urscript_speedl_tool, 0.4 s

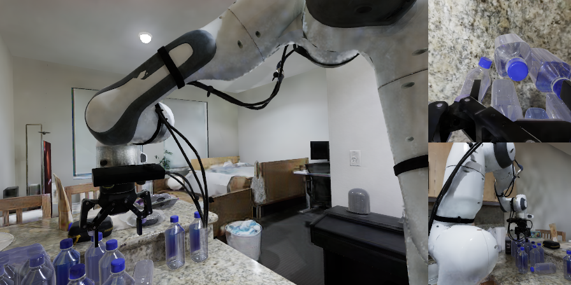R -225 213 483, 0 100 0, -81 0 -59, 88. Camera 440, 0 -1 100, 100 3 0

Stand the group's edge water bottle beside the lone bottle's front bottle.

speedl(in_tool([0.000, 0.006, 0.091, 0.00, 0.01, -0.01]), a=5)
rq_move(87)
